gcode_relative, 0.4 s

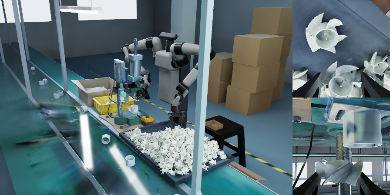R 299 -6 152, 81 16 -57, -20 98 1, 41. L 231 399 64, 9 28 -96, -57 80 18, 43. Camera 1281 1545 823, -54 -77 -34, -82 57 0

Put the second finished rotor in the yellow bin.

T1 G91 G1 X-10.9 Y-58.5 Z1.1 A-1.1 B6.2 C-4.3 S35.9
T2 G91 G1 X8.1 Y-17.7 Z13.2 A-6.4 B2.3 C8.1 S39.0
